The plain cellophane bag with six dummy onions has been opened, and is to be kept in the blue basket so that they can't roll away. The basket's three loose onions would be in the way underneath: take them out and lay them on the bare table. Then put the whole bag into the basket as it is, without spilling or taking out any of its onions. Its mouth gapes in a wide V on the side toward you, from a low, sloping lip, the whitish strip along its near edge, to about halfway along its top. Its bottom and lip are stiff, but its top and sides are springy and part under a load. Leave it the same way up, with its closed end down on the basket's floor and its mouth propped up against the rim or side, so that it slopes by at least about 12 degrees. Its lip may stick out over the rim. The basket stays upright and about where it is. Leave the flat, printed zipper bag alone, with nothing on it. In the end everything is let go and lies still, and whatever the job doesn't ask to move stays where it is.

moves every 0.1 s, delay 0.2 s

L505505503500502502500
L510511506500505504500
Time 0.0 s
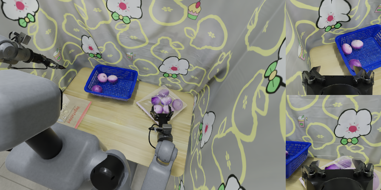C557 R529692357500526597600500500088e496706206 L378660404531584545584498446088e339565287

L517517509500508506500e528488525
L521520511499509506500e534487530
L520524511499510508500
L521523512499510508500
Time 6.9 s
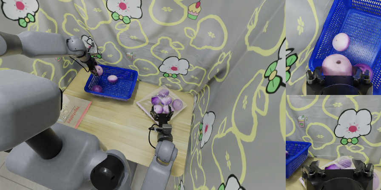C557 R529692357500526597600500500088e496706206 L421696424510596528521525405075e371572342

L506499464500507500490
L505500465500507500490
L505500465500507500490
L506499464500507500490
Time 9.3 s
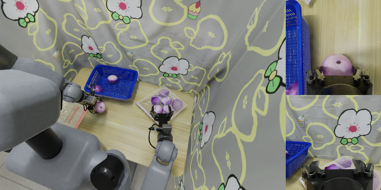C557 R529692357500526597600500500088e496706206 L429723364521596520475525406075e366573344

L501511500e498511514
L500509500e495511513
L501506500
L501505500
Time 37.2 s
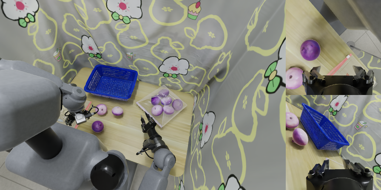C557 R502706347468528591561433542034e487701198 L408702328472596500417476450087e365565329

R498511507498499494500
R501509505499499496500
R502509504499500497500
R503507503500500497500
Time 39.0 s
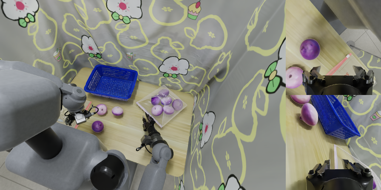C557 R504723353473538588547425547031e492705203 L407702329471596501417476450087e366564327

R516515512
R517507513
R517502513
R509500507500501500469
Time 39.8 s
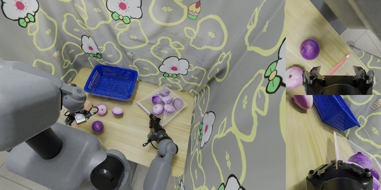C557 R513730361474537589548425546003e498709210 L407702328471596501417475450087e367564327

R499502499
R499489498
R498476496
R498459496500501500498
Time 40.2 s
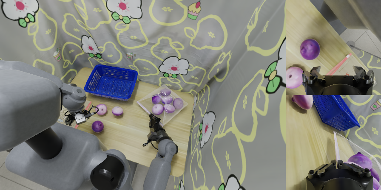C557 R513730361474537589548425546003e498709210 L407702328471596501417475450087e367564327

R497448495
R496442496501501499499
R496441496
R496441496e522489502
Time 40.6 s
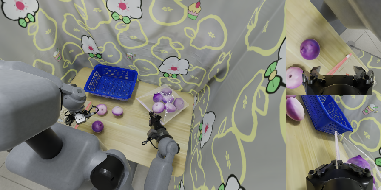C557 R513714358475539589551427546002e501707209 L407702328471596501417475450087e367564327

R497441497502501498499e525490505
R498464499
R497486501
R499496501
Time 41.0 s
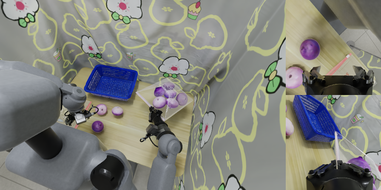C557 R512694356477539589551427545002e508704210 L407702328471596501417475450087e367564327

R500496501
R500496501
R500496501
R500497501
R499498500
hold
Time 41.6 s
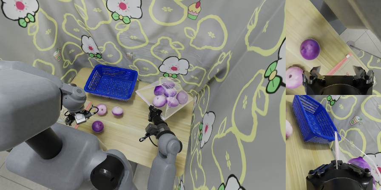C557 R511692357477539589551427545002e509703210 L407702328471596501417475450087e367564327

hold
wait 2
R492500502500497500499
R484499504499495501499
R475499507499493501499
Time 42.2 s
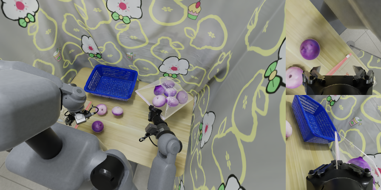C557 R511691357476538589550426545002e510703211 L407702328471596501417475450087e367564327

R469499509499492500499
R466498509499491500499
R466497509500491500499
R467498509499492500499
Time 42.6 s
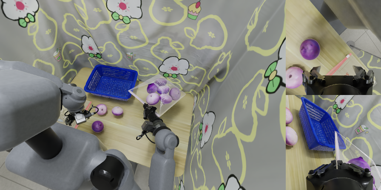C557 R500691360467539586546427551002e515702214 L407702328471596501417475450087e367564327

R467498508499492501499
R467497508500491501499
R467498509499491500499
R468499509499491500499e525490524
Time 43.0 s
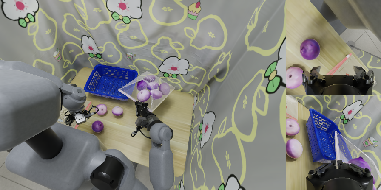C557 R486690363456539581540428557002e524700221 L407702328471596501417475450087e367564327

R468498509499491500499
R469500509499492500499
R468498509499492500499
R468499509499492500499
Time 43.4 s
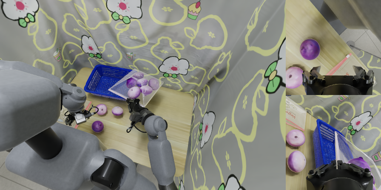C557 R473689367446540574533429562002e533698231 L407702328471596501417475450087e367564327

R469498509499491500499
R469499509499491500499
R468498510499492501499
R467498509499492501499
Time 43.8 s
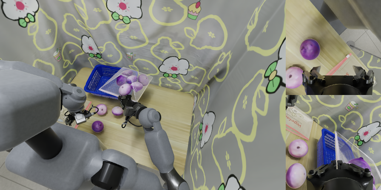C557 R459689370437541566525430567002e538698244 L407702328471596501417475450087e367564327

R468498509500491501499
R468498510500491500499
R468499510499492500499
R470503511497492501499
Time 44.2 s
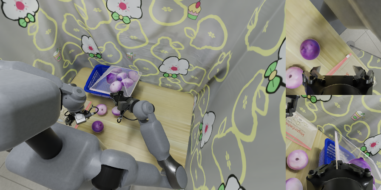C557 R446688373429541557517431570002e537702260 L407702328471596501417475450087e367564327

R473508513496492502499
R485515514491495502499
R494519512487499502499
R498516510489500502499
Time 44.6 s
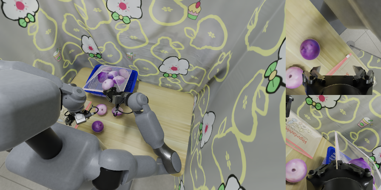C557 R434690377422542547510435575002e533705274 L407702328471596501417475450087e367564327

R498512507492499502499
R500511506493500502499
R500509505494500501499
R499508503495500501499
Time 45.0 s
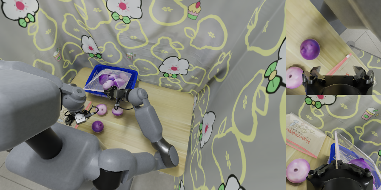C557 R434697381421546540512447584002e531706280 L407702328471596501417475450087e367564327

R498506503496500501499
R498507503496499501499
R499506503496499501499
R499505503496500501499e503496505
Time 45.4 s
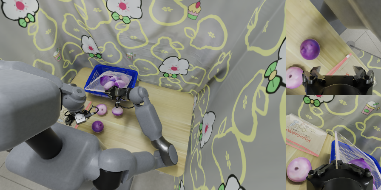C557 R434700383421548537513453587002e530706282 L407702328471596501417475450087e367564327

R498503501e503496503
R500503500
R501503500
R501503500
